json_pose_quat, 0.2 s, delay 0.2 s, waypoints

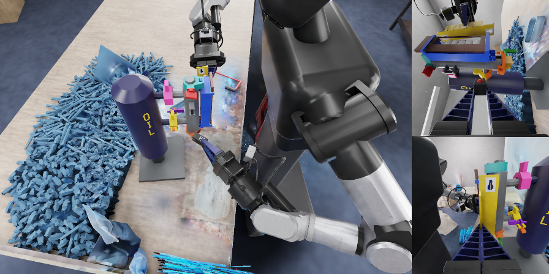R 242 -95 332, -1 100 -7, 100 1 -6, 3. L 266 100 267, 57 -81 12, 7 -9 -99, 24. Camera 278 469 887, -3 -53 -85, -100 5 0
{"right": {"position": [0.242, -0.095, 0.332], "rotation": [0.499, -0.531, -0.505, -0.462], "gripper": 0.003}, "left": {"position": [0.266, 0.100, 0.267], "rotation": [0.227, -0.197, 0.634, -0.712], "gripper": 0.024}}

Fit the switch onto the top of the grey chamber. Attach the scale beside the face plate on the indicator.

{"right": {"position": [0.239, -0.085, 0.337], "rotation": [0.501, -0.509, -0.510, -0.479], "gripper": 0.000}, "left": {"position": [0.266, 0.099, 0.267], "rotation": [0.227, -0.196, 0.633, -0.714], "gripper": 0.000}}
